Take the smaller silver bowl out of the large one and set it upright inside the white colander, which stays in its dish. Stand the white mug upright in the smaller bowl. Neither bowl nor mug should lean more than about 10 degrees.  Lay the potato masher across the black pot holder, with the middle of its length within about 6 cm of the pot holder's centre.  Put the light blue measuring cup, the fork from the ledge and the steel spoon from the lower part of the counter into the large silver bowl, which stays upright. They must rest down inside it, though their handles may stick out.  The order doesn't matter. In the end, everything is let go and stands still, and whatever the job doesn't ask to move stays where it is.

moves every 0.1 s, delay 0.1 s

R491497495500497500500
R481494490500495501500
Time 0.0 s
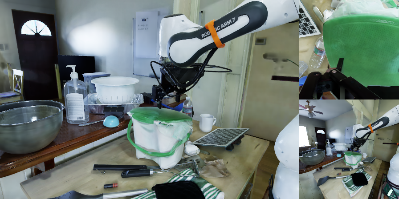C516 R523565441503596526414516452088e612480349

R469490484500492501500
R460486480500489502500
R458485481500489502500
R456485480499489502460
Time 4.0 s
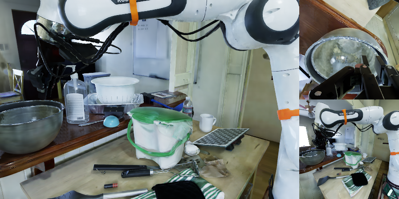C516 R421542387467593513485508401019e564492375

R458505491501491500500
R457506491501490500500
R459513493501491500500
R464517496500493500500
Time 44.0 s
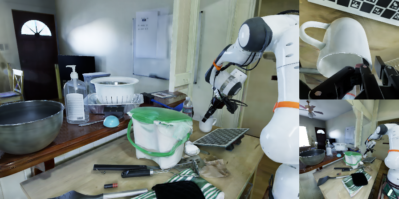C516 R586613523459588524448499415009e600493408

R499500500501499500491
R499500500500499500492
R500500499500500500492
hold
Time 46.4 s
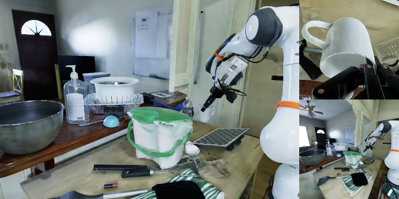C516 R583595524458586527450503414008e602488400

R502491493497500499492
R503491494497500499492
R503491494497500499492
R502490496
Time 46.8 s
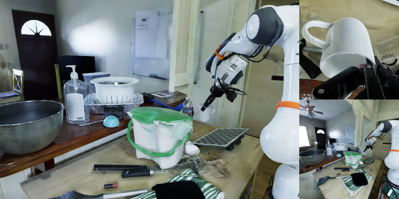C516 R583595523458587525450501413008e602487399

R500490498
R499492500
R499496501
hold
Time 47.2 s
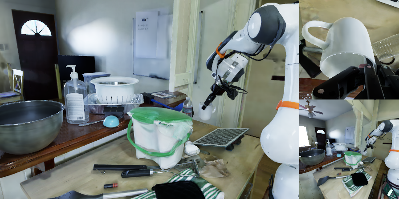C516 R583592522458588525450501414008e602487398

R500502501
R500503501
R500503502
R500503502
R500503502
R500503502
R500502502
R500501502
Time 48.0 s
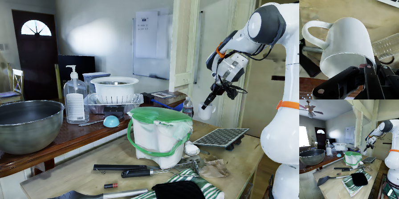C516 R583593522458588524450500414008e602487398

R500500502
R500499502
R500499502
R500499502
hold
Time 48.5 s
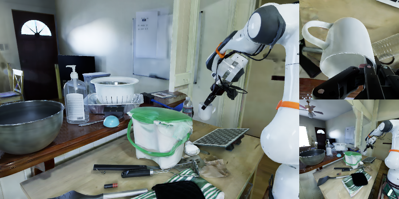C516 R583593522458588524450500414008e602487398

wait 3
R495490499501499500492
R490479498
R480460496502497500492
R471444493502495500492
R463431489502494500492
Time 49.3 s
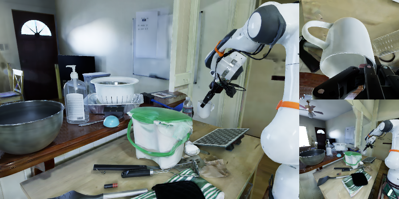C516 R579586524459588525452503412008e602486396

R459425486501494500492
R456425485501494501492
R455429485501494501492
R452435486501494501492
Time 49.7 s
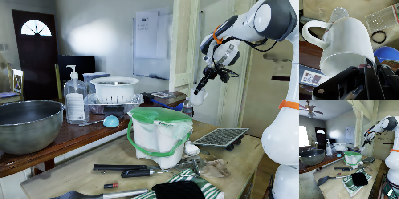C516 R566565522457587525458505409008e602483390

R449440487501494500492
R444445488501494500492
R441448489500493501492
R438452489500493501492
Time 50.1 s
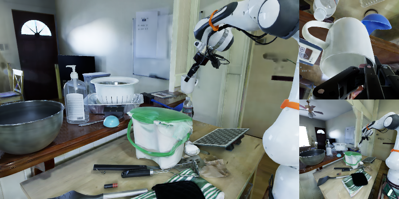C516 R550547519455586524464507407008e601482386

R437455490500493501492
R442463492500494501492
R448471495500495500492
R453478498500496500492
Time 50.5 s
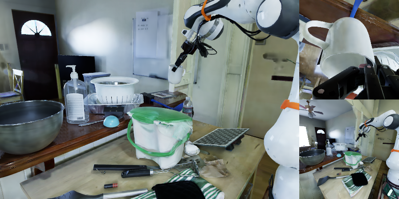C516 R531534515451585521471508405008e598482386

R467486501499497500492
R466487501499497500492
R464487500499496500492
R458484498500496500492
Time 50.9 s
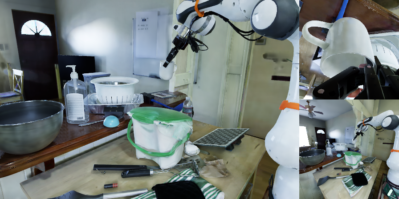C516 R521530514450584520475508404008e595484389

R464486498500497500492
R461487498500497500492
R460488498500496500492
R456488498500496500492
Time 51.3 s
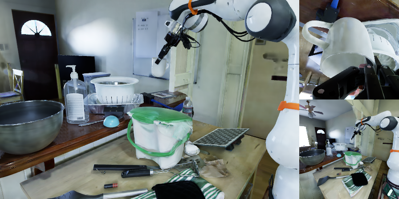C516 R510526513449584519478508403008e592485392

R463491499500497500492
R461492499499496500492
R459494499499496501492
R454493498499496501492
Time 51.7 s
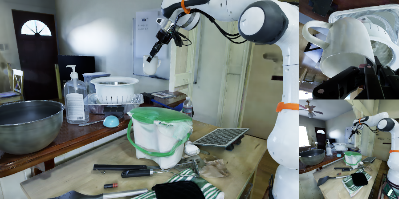C516 R498523511448584516482508402008e588488395

R461495499500497500492
R459499499500496500492
R457501499500496500492
R453503498499495501492
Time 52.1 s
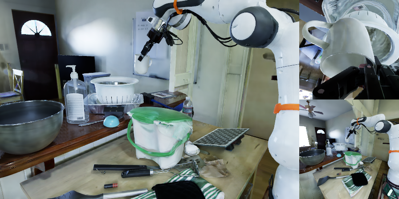C516 R486523510447583515486509401008e583491400

R461503499499497500492
R461509499499497500492
R461514500499497500492
R457519499499496500492
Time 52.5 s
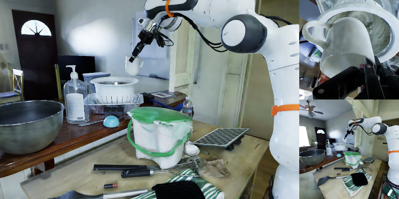C516 R475525509446583512490508401008e578496404

R465516499499497500492
R467522500499497500492
R469526500499497500492
R468531500499497500492
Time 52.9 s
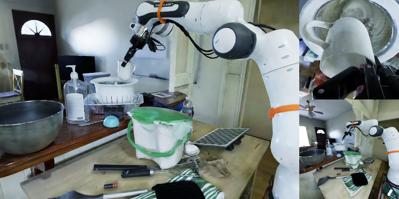C516 R466532507446584509494506400008e573501408

R473525501
R474528502499498501492
R475531502499498501492
R475536502499498501492
